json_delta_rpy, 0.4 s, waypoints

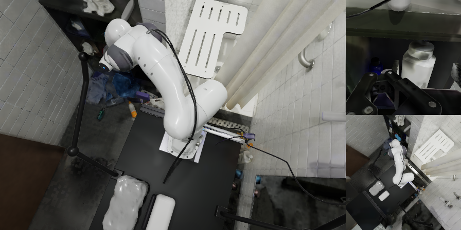R 525 556 386, 95 -2 -30, -1 -100 3, 78. Camera -220 14 1390, 29 9 -95, 31 -95 0

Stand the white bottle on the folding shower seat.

{"arm": {"position": {"x": 4.0, "y": 7.6, "z": -13.3}, "rotation": {"roll": 1.8, "pitch": -3.3, "yaw": 1.5}, "grip": 0.92}}
